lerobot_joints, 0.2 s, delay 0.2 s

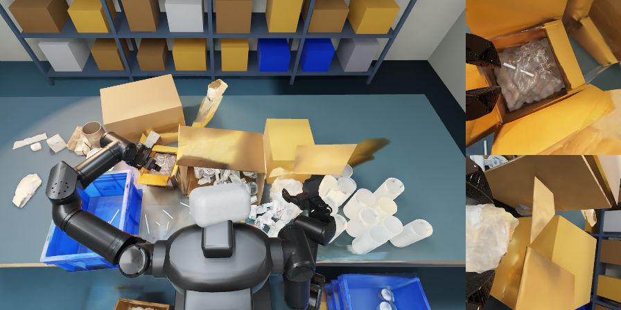R joints 18 -8 -28 -154 19 70 59, 385 -342 216, 81 19 -56, 26 -96 5, 92. L joints 68 118 66 -98 101 60 11, 517 321 190, 36 -9 -93, -51 -85 -12, 25. Camera -189 -20 1315, 56 -3 -82, -3 -100 2
{"right_j1.pos": 17.8, "right_j2.pos": -7.7, "right_j3.pos": -27.7, "right_j4.pos": -153.8, "right_j5.pos": 19.0, "right_j6.pos": 69.6, "right_j7.pos": 59.1, "right_grip.pos": 100, "left_j1.pos": 68.1, "left_j2.pos": 118.3, "left_j3.pos": 65.5, "left_j4.pos": -97.6, "left_j5.pos": 100.9, "left_j6.pos": 59.9, "left_j7.pos": 11.4, "left_grip.pos": 27}

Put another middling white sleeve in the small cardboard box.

{"right_j1.pos": 17.8, "right_j2.pos": -7.7, "right_j3.pos": -27.7, "right_j4.pos": -153.8, "right_j5.pos": 19.0, "right_j6.pos": 69.6, "right_j7.pos": 59.1, "right_grip.pos": 100, "left_j1.pos": 66.2, "left_j2.pos": 105.1, "left_j3.pos": 67.6, "left_j4.pos": -109.5, "left_j5.pos": 121.3, "left_j6.pos": 55.0, "left_j7.pos": 33.0, "left_grip.pos": 28}
